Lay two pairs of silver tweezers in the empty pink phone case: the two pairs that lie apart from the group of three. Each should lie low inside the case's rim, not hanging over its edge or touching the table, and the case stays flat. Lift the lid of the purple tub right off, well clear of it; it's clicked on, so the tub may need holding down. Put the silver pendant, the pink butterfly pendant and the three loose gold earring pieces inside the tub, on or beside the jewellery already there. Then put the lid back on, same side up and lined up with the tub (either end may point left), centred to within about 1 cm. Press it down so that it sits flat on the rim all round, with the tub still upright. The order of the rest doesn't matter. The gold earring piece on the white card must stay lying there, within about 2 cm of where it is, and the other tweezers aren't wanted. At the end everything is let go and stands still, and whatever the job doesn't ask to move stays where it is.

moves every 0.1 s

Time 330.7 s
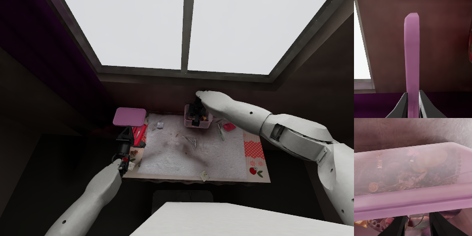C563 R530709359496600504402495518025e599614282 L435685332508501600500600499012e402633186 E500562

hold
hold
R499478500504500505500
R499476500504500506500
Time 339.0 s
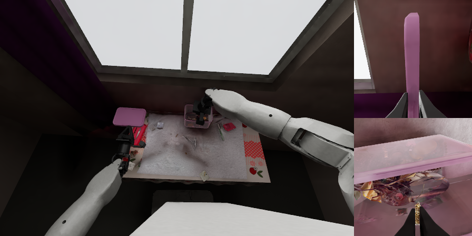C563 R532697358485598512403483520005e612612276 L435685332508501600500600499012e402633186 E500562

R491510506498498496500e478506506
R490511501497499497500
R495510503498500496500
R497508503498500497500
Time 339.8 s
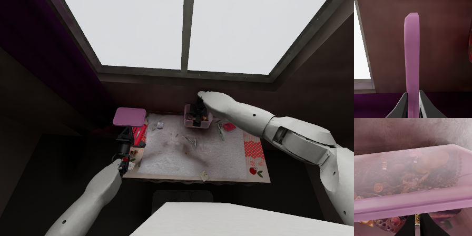C563 R531708358495600505402494518005e601616279 L435685332508501600500600499012e402633186 E500562

R495501504499500499500
R498500504499500498500
R498497504
R496495504
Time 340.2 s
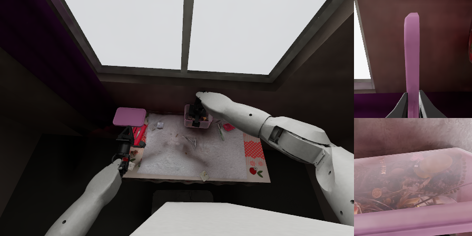C563 R530710358497600503402497518005e599616280 L435685332508501600500600499012e402633186 E500562

R496494504
R497494504
R497493504
R497493504
R498495504
R499496503
R499496502
R499497501
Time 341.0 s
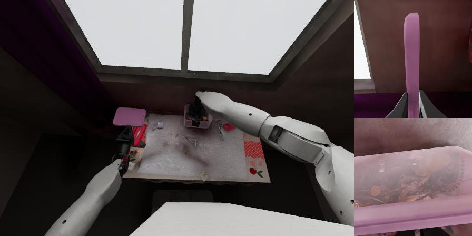C563 R530710358497600503402497518005e598616280 L435685332508501600500600499012e402633186 E500562

hold
hold
R500499500500500500518
R500499500500500500518
R500499501500500500511
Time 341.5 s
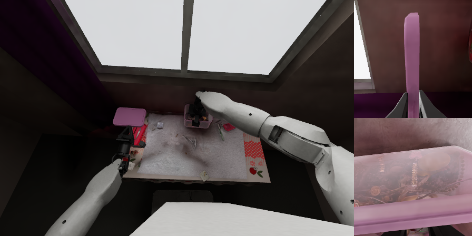C563 R530710358497600503402497518022e598616280 L435685332508501600500600499012e402633186 E500562

hold
hold
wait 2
R499478500504500506500
R499476500505500507500
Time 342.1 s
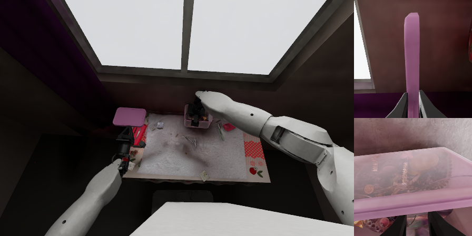C563 R526705358492599505402491517022e601615279 L435685332508501600500600499012e402633186 E500562

R505463502507500510500
R505463496507503508500
R497458489507505509500
R486477479501507504500
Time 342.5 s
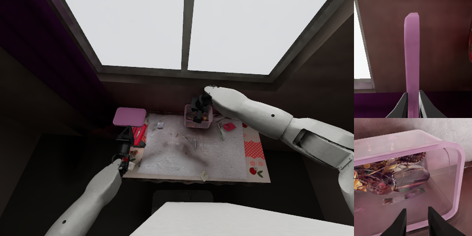C563 R527688358481597517405478521022e612613276 L435685332508501600500600499012e402633186 E500562

R477496469496508500500
R470505466495508498500
R479504477497504499500
R479504481496504499500
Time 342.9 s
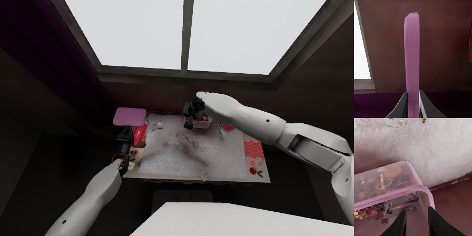C563 R517689348484598513407480530022e610616274 L435685332508501600500600499012e402633186 E500562

R479508478495508497500
R478510476495510496500
R474517474493509495500e471518494
R476525474492509493500e465518495
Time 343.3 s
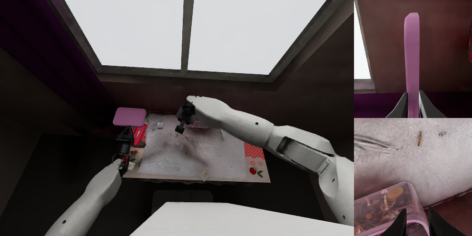C563 R510693340493600507411490545022e601621274 L435685332508501600500600499012e402633186 E500562

R480523480493508495500
R483523483494507495500
R485525484493508493500
R488526485493508493500
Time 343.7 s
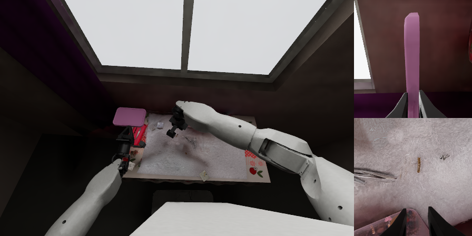C563 R504703335502600498417502555022e589625273 L435685332508501600500600499012e402633186 E500562

R489523488496505496500
R492520490498502499500
R497518494
R501515497499501499500
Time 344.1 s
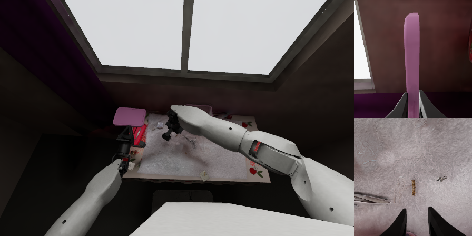C563 R500710333503600495419505558022e583628272 L435685332508501600500600499012e402633186 E500562

R503513497
R501510497
R498509496
R498509496499500499500
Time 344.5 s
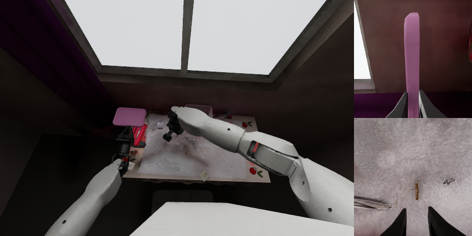C563 R501713333503600495419506559022e582628272 L435685332508501600500600499012e402633186 E500562

R499510496
R500508497
R500505497
R501503497
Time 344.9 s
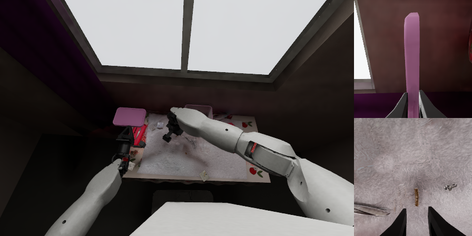C563 R500715332504600494420507559022e580629272 L435685332508501600500600499012e402633186 E500562

R501502498
R501502498
R501502498
hold
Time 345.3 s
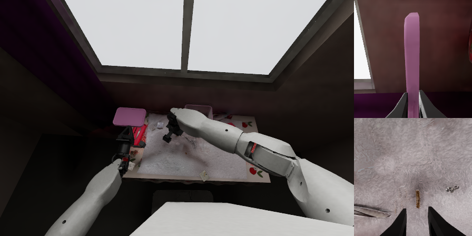C563 R501716332504600494419507559022e580629272 L435685332508501600500600499012e402633186 E500562

hold
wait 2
R499503500
R498507500
R499506499
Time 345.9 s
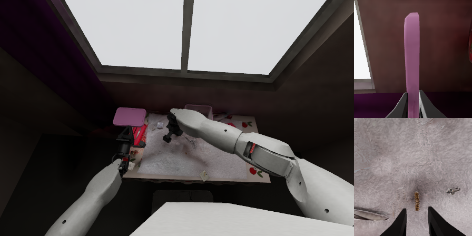C563 R501718332504600494420507559022e579629271 L435685332508501600500600499012e402633186 E500562

R499505498
R500505499
R500506500
R500506499
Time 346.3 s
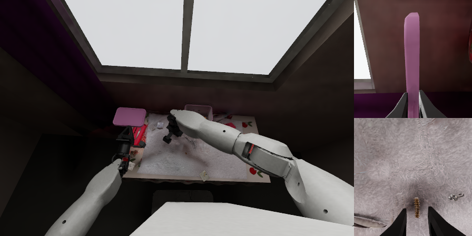C563 R501720332504600494420507559022e578630271 L435685332508501600500600499012e402633186 E500562

R499506499
R499506499
R499503499
R499502499
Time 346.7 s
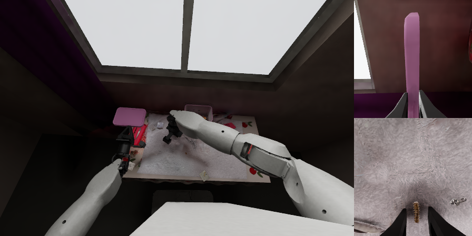C563 R500721332505600494419508559022e577630271 L435685332508501600500600499012e402633186 E500562

R499502499
R500502499
R500502499
R499502499
R499502499
R499502499
R500502499502500499495
R500502499504500497495
R500502498503500498492
R501502498501500499493
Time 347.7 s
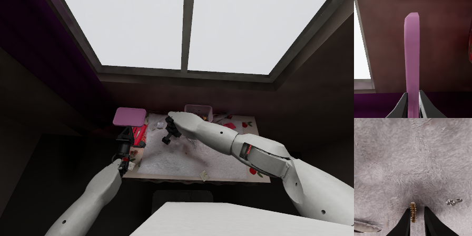C563 R500721332507600498419507559015e577630271 L435685332508501600500600499012e402633186 E500562

R501502497500500500494
R502502496499500500495
R501502497499500500495
R499502498
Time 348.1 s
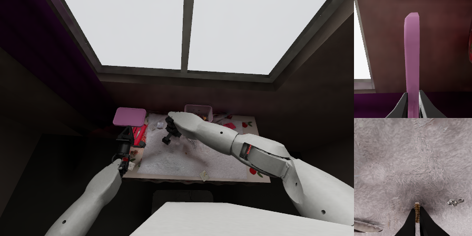C563 R500721332508600498419508559005e577630271 L435685332508501600500600499012e402633186 E500562

R500502498
R500502498
R500502498500501500506
R500502498
R501502498
R504483501501503502509
R506463504501507504500
R512454510502512506500
R519457519505516507500
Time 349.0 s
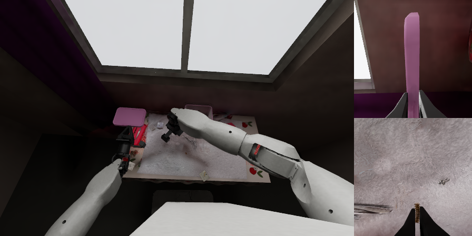C563 R501709333500600500427500568005e585629270 L435685332508501600500600499012e402633186 E500562

R522460519505518507500
R521462516504517508500
R519467513503517508500
R520470515504517508500
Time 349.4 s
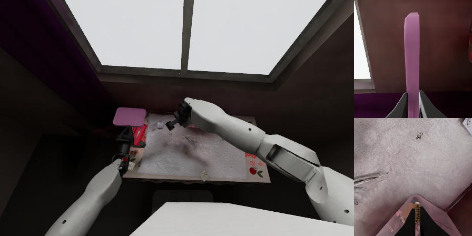C563 R508694341490599508447488584005e596628267 L435685332508501600500600499012e402633186 E500562

R523478518502517507500
R526485519500518506500
R527493522499519506500
R528498523499518506500
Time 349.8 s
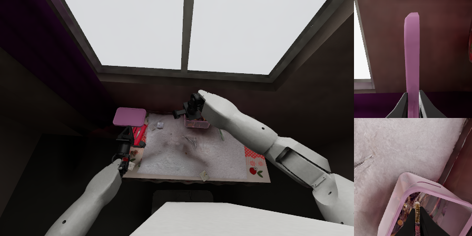C563 R516688349483598513468482593005e601628264 L435685332508501600500600499012e402633186 E500562

R519501513499511503500
R519502513498511503500
R521501519498516506500
R521513520497515501500
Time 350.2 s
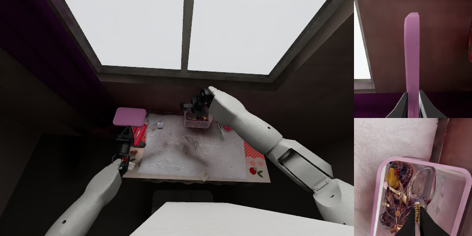C563 R527690357479597516491482598005e602630262 L435685332508501600500600499012e402633186 E500562

R515525511494509495500
R504521503494504495500
R496515501496500496500
R497513502497500496500
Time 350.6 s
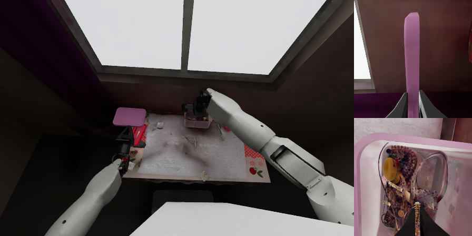C563 R530701358487599510496490599005e597630264 L435685332508501600500600499012e402633186 E500562

R500511505497500495500
R499509503497500496500
R498506502498500497500
R498504502498500498500
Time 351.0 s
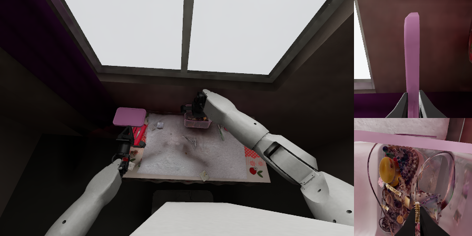C563 R530706358492599507496493600005e593630266 L435685332508501600500600499012e402633186 E500562

R499503501498500498500
R499503502
R499503502499500498500
R499504501498500498500
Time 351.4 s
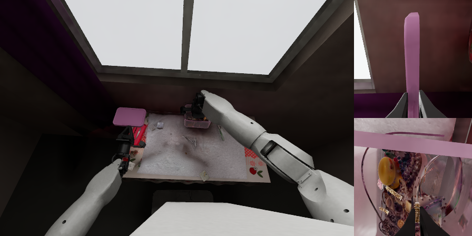C563 R530709358495600504496495600005e591630267 L435685332508501600500600499012e402633186 E500562

R498500502
R498496502
R499495502
R500496502
R499496501
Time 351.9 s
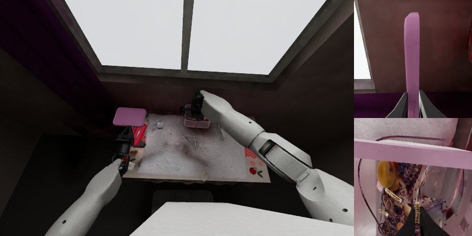C563 R530710358495600503496496600005e590630268 L435685332508501600500600499012e402633186 E500562

R500496501
R500496502
R500497501
R500498501
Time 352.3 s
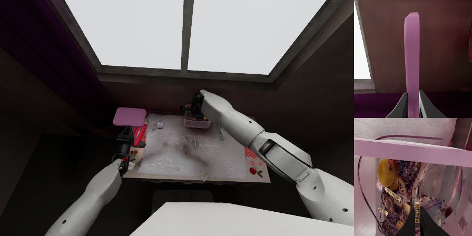C563 R530709359495600503496497600005e590629268 L435685332508501600500600499012e402633186 E500562

hold
hold
R499499500500500500517
R500499500500500500517
R500499500500500500510
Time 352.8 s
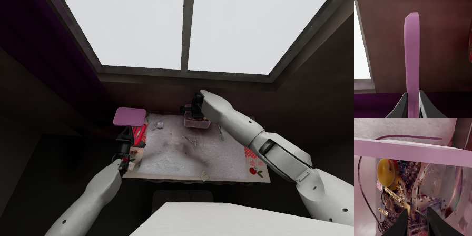C563 R530709359496600503496497600020e590629268 L435685332508501600500600499012e402633186 E500562

hold
hold
hold
hold
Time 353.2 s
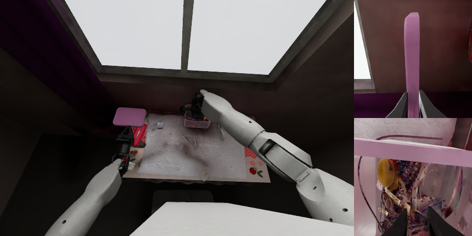C563 R530709359496600503496497600021e591629268 L435685332508501600500600499012e402633186 E500562

R499476501504500506500
R498454501509500512500
R495448497509501512500
R497460490507502508500
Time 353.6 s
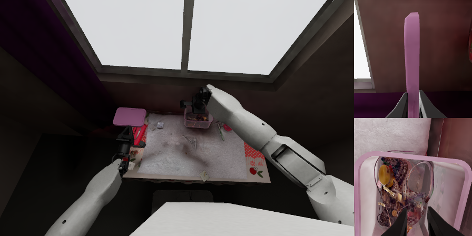C563 R527691360482597515497485599021e598630264 L435685332508501600500600499012e402633186 E500562

R483481481502501503500
R471498472497500499500
R465503472496500497500
R465502477497501498500
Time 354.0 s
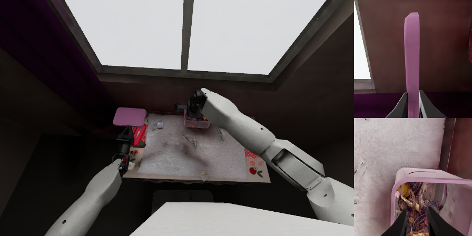C563 R517690351484598512499487599021e597631262 L435685332508501600500600499012e402633186 E500562

R467503480497501498500e475509497
R469506480497501497500e473509496
R468514477495501497500
R471521477493501497500
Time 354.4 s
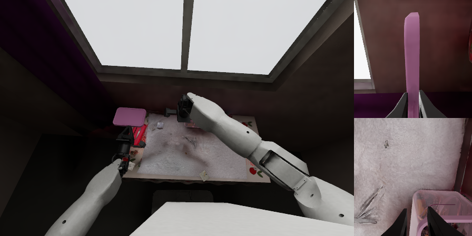C563 R506692345488599509499491600021e589634262 L435685332508501600500600499012e402633186 E500562

R475523481493501497500
R476523484494501497500e466509492
R476524484494501497500e463509490
R474524480493501498500
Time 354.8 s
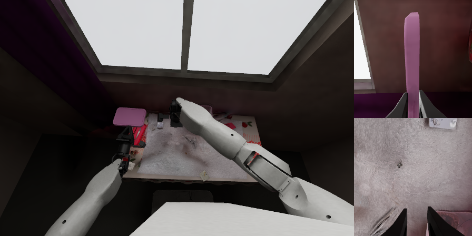C563 R498701340493600501501499600021e576637261 L435685332508501600500600499012e402633186 E500562

R482517483494500499500
R491515493
R497516497e483506488
R500518498499501499500e483507486
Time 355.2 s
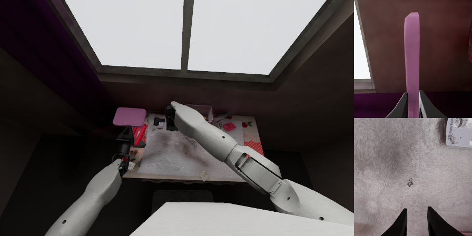C563 R493707337494600497501503600021e569638259 L435685332508501600500600499012e402633186 E500562

R497517492
R493514489
R495509495
R497508498
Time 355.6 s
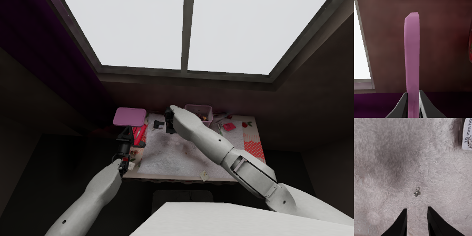C563 R492714334495600495501505600021e564640256 L435685332508501600500600499012e402633186 E500562

R499508498e488503492
R498507497499501500500e487503491
R496508494
R496507492
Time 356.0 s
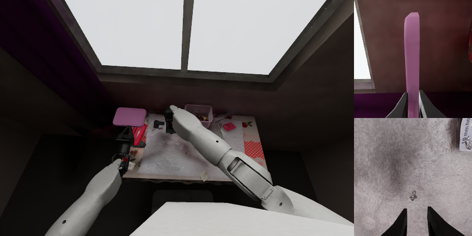C563 R492715335495600495502505600021e561641255 L435685332508501600500600499012e402633186 E500562

R499503496
hold
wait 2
R498504498500500500505
R496507498500500500505
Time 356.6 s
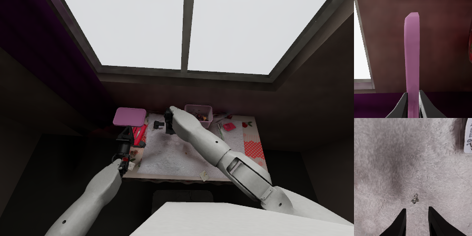C563 R492717335495600495503505600024e561641254 L435685332508501600500600499012e402633186 E500562

R496509497
R496508497
R498506498
R500506499
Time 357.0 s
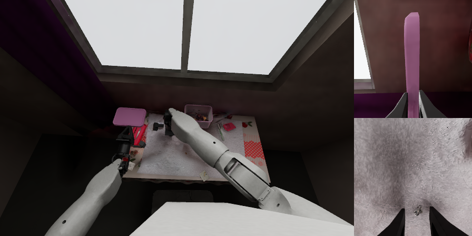C563 R490720334495600495502505600025e558641254 L435685332508501600500600499012e402633186 E500562

R500506500
R499507500e491500496
R499504499e492500496
R499504497
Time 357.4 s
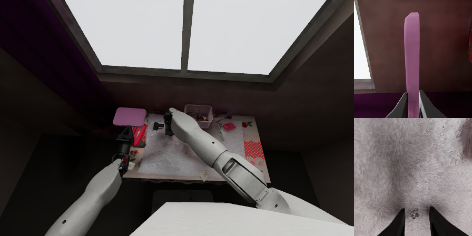C563 R490721335494600495503506600025e556641253 L435685332508501600500600499012e402633186 E500562

R500503497
R500503498
R500503497
R500503497
R500503497
R500503497
R500504497504499501500
R500505497508499502500
R501506494505500501500
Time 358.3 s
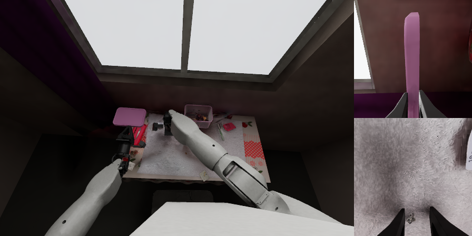C563 R489721336493600503502497600025e557642251 L435685332508501600500600499012e402633186 E500562

R503505493
R503505494
R503505494
R503505494
R503505494
R502504494
R502504494
R503506495495500499495
R503507495492500498495
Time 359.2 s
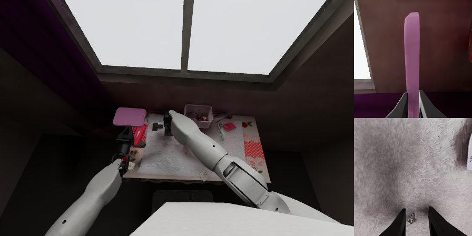C563 R489721335492600500502500600022e557642251 L435685332508501600500600499012e402633186 E500562

R503506496494500498492
R503506497498500499492
R503506497500500499492
R503505499501500499494
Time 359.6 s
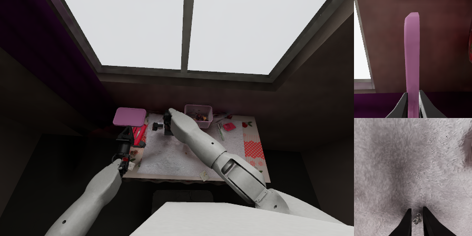C563 R489721334493600494502506600010e556641253 L435685332508501600500600499012e402633186 E500562

R503505500502500499495
R503506501502500499495
R502506502503500499495
R503506504504499499500
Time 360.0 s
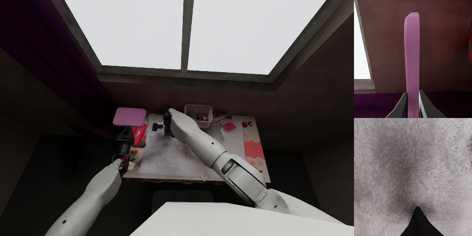C563 R489721332492599492503508600000e556641252 L435685332508501600500600499012e402633186 E500562

R503506506504499499500
R503506506504499499500
R503506505504499499506
R503506506504499499500
R503491506504499499500
R503476506504499499500
R504479505503500499500
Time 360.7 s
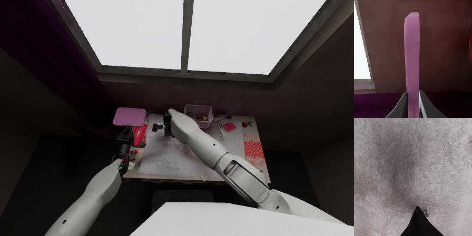C563 R489719332494600493502507600000e558642252 L435685332508501600500600499012e402633186 E500562

R501487507
R500494506
R499494505
R499495505
R499496504
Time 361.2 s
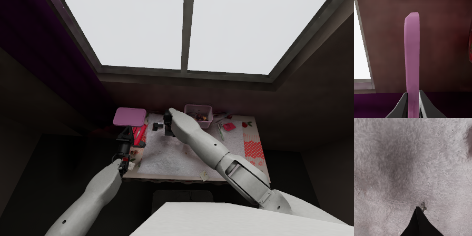C563 R490717332494600494502506600000e559642252 L435685332508501600500600499012e402633186 E500562

R499496503
R500497502
R500498501
hold
